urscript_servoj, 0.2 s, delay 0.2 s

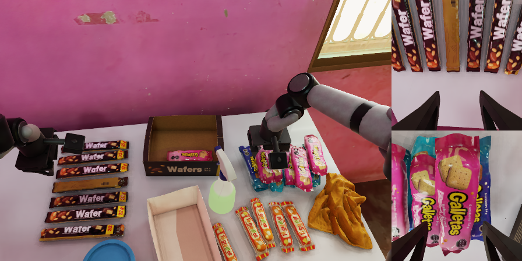R joints -75 36 -76 -63 -40 -61 -47, 472 -200 89, 0 0 -100, 7 100 0, 59. L joints -92 59 -96 -74 15 0 -61, 456 372 164, 9 0 -100, -100 4 -9, 43. Camera 11 62 778, 64 -8 -77, -13 -99 0
servoj([-1.3162, 0.6199, -1.3333, -1.1005, -0.6988, -1.0670, -0.8168]) # right
rq_move(89) # right
servoj([-1.5989, 1.0235, -1.6761, -1.2978, 0.2679, 0.0004, -1.0719]) # left
rq_move(134) # left

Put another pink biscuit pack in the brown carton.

servoj([-1.2833, 0.6101, -1.3279, -1.0956, -0.7362, -1.0430, -0.7959]) # right
rq_move(86) # right
rq_move(133) # left
